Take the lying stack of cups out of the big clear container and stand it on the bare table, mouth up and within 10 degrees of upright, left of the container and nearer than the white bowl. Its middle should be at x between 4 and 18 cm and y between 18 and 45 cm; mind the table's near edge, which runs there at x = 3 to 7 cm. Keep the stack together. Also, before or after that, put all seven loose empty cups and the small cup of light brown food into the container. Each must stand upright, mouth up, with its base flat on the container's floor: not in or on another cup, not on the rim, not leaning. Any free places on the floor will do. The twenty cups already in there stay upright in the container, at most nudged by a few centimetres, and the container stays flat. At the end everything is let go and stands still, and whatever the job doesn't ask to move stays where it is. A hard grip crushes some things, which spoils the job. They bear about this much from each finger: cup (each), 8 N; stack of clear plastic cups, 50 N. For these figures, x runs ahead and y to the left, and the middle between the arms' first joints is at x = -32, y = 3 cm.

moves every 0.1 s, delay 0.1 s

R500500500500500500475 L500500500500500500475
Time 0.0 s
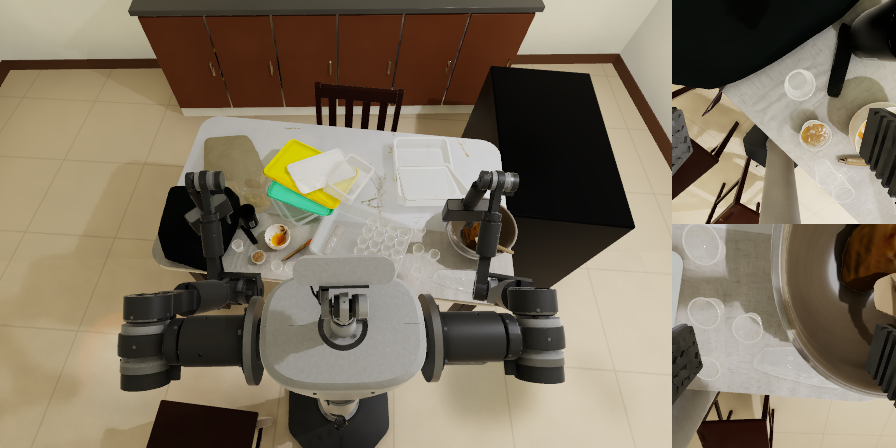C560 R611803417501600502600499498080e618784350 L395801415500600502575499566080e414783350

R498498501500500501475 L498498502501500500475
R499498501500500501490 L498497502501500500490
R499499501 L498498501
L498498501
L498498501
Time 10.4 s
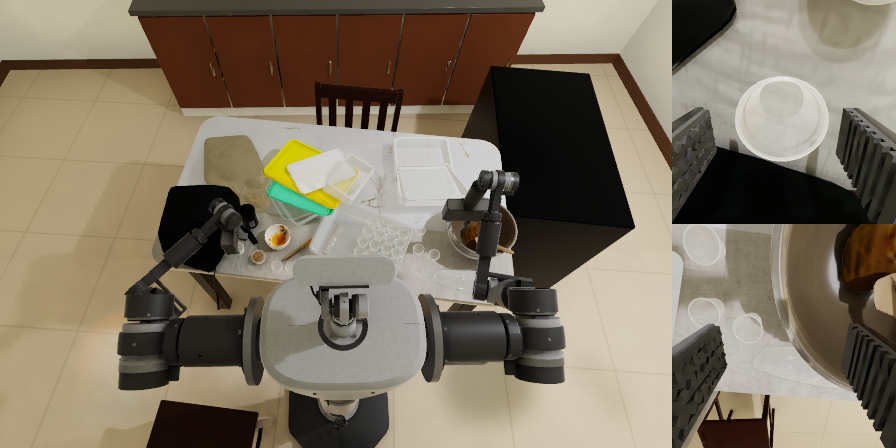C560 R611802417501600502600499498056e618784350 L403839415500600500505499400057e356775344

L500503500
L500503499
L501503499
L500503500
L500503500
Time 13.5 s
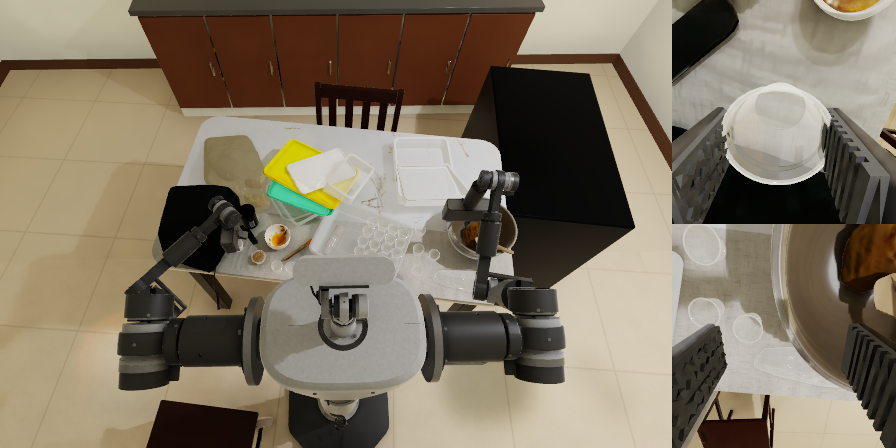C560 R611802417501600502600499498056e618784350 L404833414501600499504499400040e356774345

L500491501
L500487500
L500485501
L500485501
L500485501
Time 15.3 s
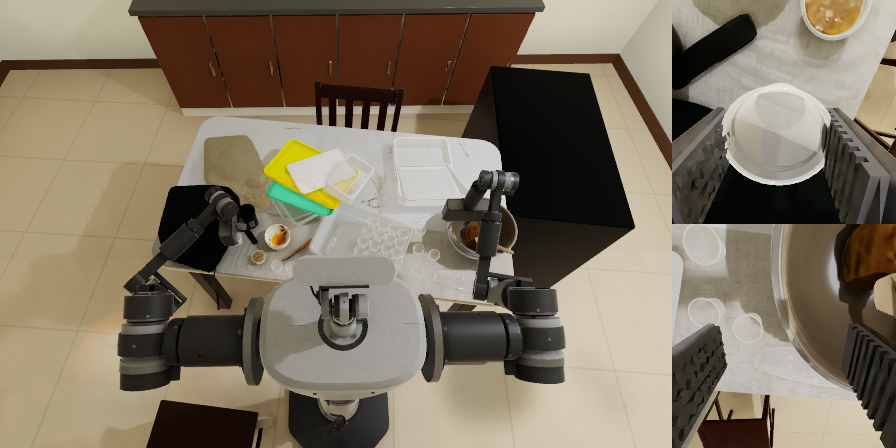C560 R611802417501600502600499498056e618784350 L406822415501600499513499401040e357772349

L517504501499489499500e513504505
L519504502499488500500e514504506
L522505501499487500500e516504507
L525504502499486499500e518504507
L527504501498485499500e520504507
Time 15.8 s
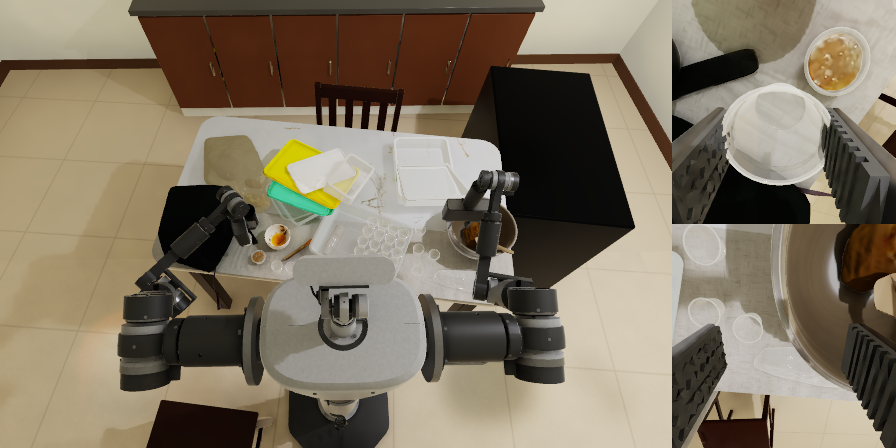C560 R611802417501600502600499498056e618784350 L415825416502600497535497406040e364773352

L529504501498484499500e522504508
L532504501499483500500e523504508
L532503501499483500500e524503509
L534502501498482500500e525502509
L535502500498481500500e527501509
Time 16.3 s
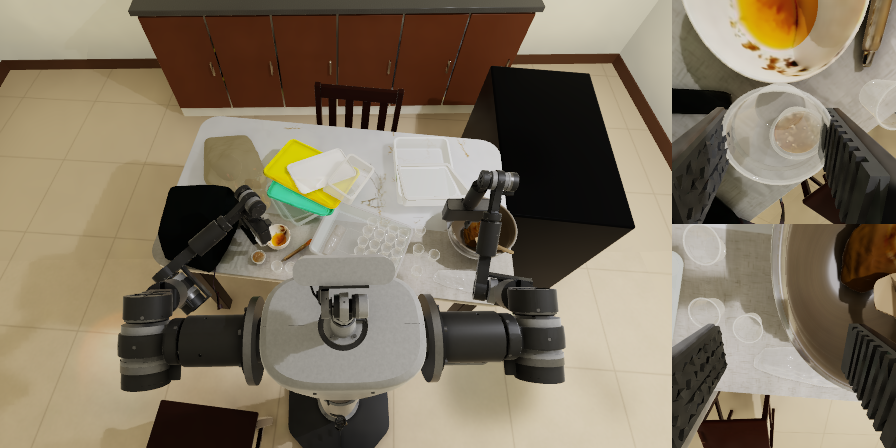C560 R611802417501600502600499498056e618784350 L432827416504600495567494426040e376775357

L537500500499481500500e528501508
L538500499498481501500e529500508
L538499499498481501500e530499509
L538497499499480501500e529498508
L540496498499480501500e530498507
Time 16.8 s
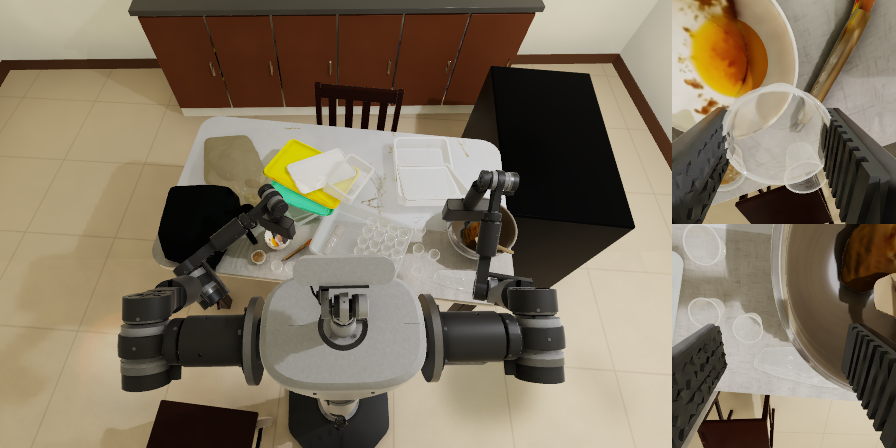C560 R611802417501600502600499498056e618784350 L451827416504600493591494458040e391775361

L539496498499480501500e530497507
L539495497500480501500e530496506
L539493497500481501500e530495506
L538492496499481501500e530494506
L537492496500481502500e530493505
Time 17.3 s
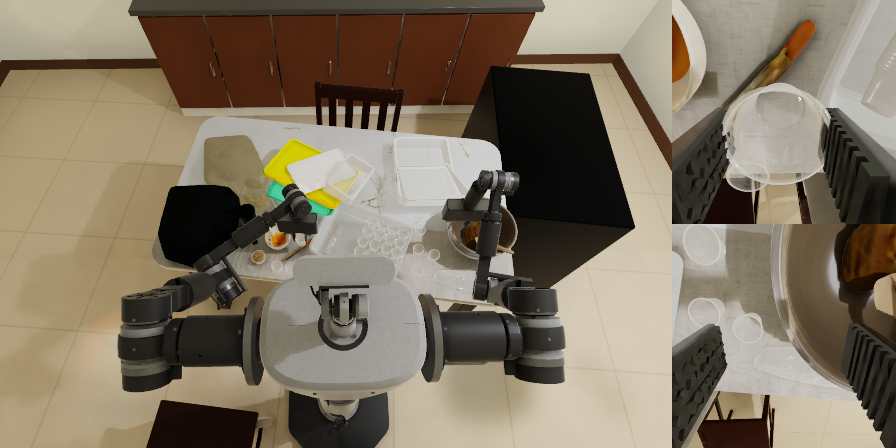C560 R611802417501600502600499498056e618784350 L471825415504600493600496497040e406773364

L536491496501482502500e529493504
L535490495500482501500e528492504
L534490495500483501500e526492503
L533490495501483501500e526491503
L531490495501484501500e524492502
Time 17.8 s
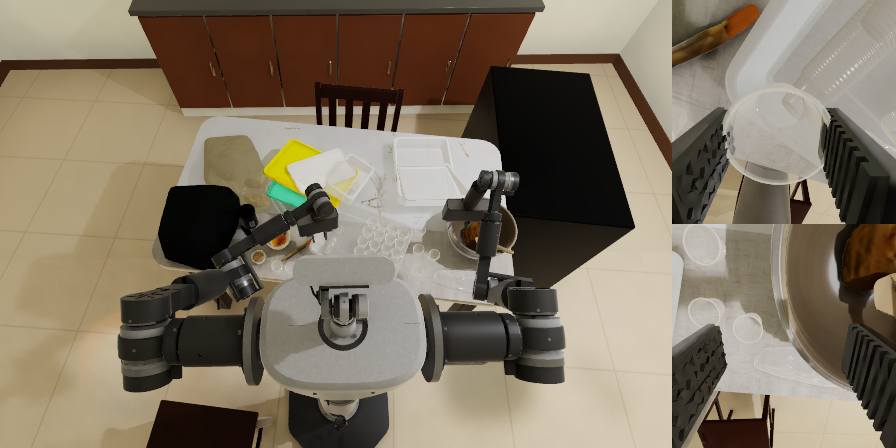C560 R611802417501600502600499498056e618784350 L488820413502600495594500533040e420769367

L528489495501485501500e524491501
L527489495502486501500e522491501
L525490495502487501500e520491501
L522490496501488501500e519491500
L520491496501489501500e517492500
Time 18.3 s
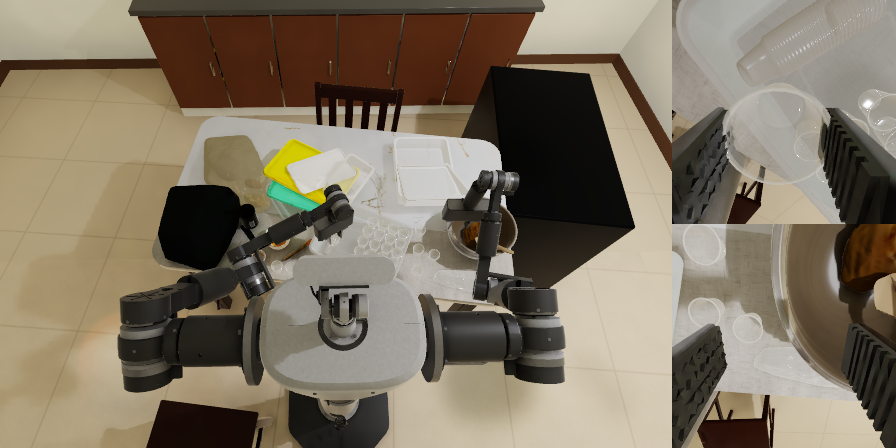C560 R611802417501600502600499498056e618784350 L501815412500600498582501558040e430765367

L518492496501491500500e515493500
L516492496501492500500e512494499
L513493497501493500500e511494500
L510495498501495500500e508496500
L507497498501496500500e506497500
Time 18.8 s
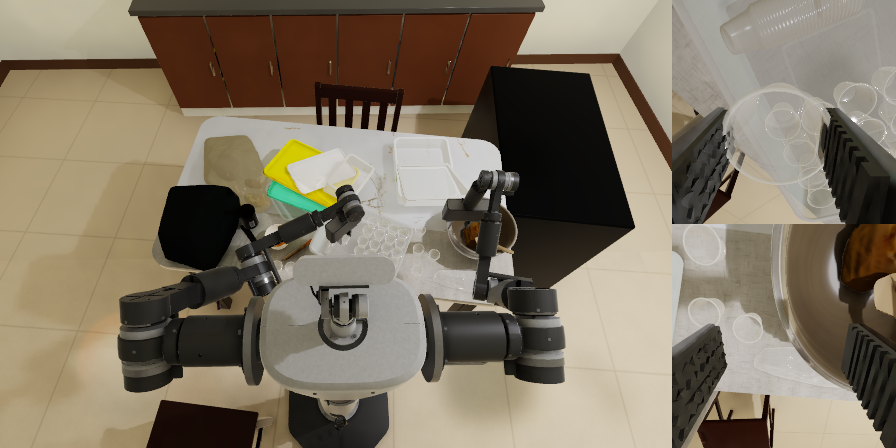C560 R611802417501600502600499498056e618784350 L508812410500600499572501569040e437762367

L504498499e504498500
L502499500e503498500
hold
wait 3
L500505500
L500512500
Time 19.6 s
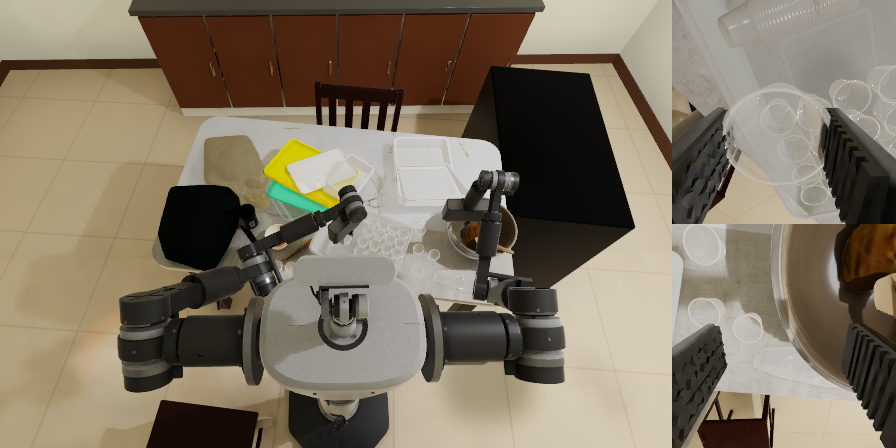C560 R611802417501600502600499498056e618784350 L509812410500600500571500571040e438762367

L500515500
L499515500
L499514499
L499515499
L499512499
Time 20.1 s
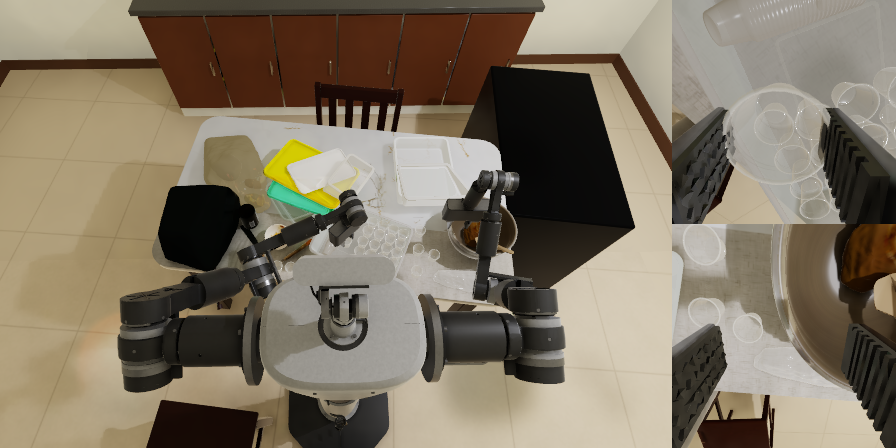C560 R611802417501600502600499498056e618784350 L510819410500600500571500571040e438763366

L499512499
L500514500
L499515500
L499514499
L499514499
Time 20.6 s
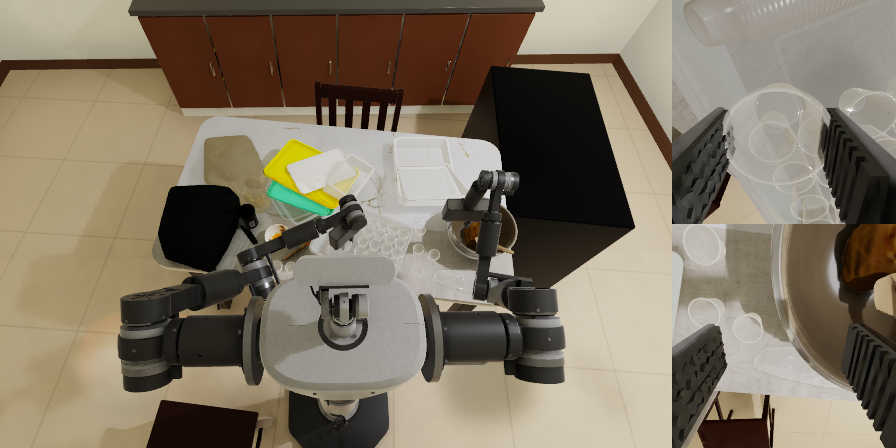C560 R611802417501600502600499498056e618784350 L510826410500600500571500571040e437765364

L500515500e505505493
L499512500e505505493
L500512498
L501513499
L500515499
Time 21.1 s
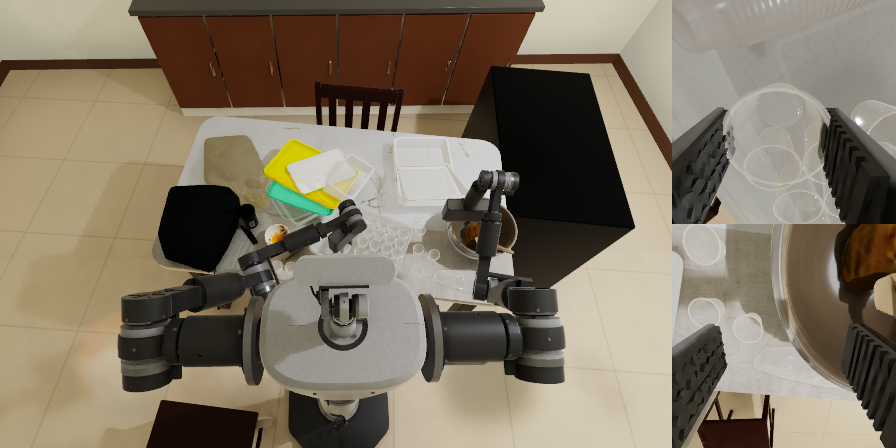C560 R611802417501600502600499498056e618784350 L509833410500600500571500571040e438767362

L499515499
L499514499
L499515499
L500512499
L500508499e506502495
